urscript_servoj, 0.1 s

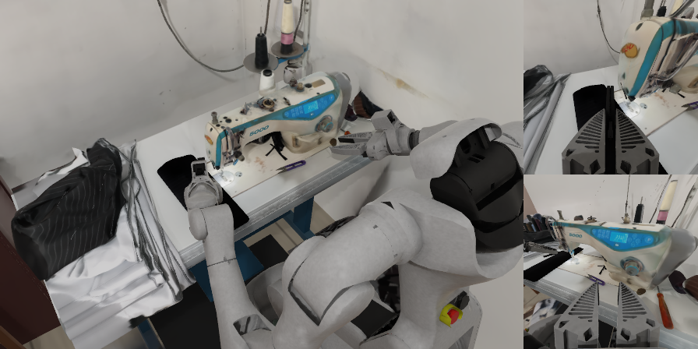R joints -111 -27 29 -147 33 -49 17, 453 -264 120, 81 30 -50, 35 -94 -1, 46. L joints 70 20 5 -123 -13 63 -16, 611 135 64, 74 -36 -57, -44 -90 0, 21. Camera -185 477 1000, 56 -39 -73, -58 -81 -1
servoj([-1.9438, -0.4680, 0.5149, -2.5700, 0.5690, -0.8591, 0.2937]) # right
rq_move(158) # right
servoj([1.2226, 0.3561, 0.0950, -2.1392, -0.2257, 1.0963, -0.2807]) # left
rq_move(211) # left

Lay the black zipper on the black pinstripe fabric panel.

servoj([1.2068, 0.3193, 0.0891, -2.1045, -0.2102, 1.0936, -0.2394]) # left
rq_move(255) # left
